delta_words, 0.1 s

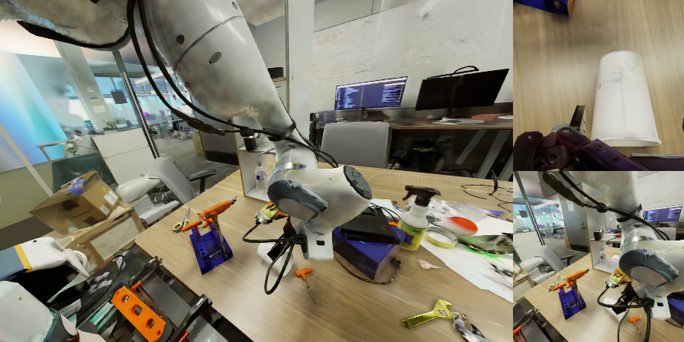R 28 436 365, -40 84 37, 66 -1 75, 82. Camera 552, -4 42 91, 99 10 0

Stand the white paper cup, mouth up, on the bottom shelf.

R left 4 down 38 away 7 tipaway 0
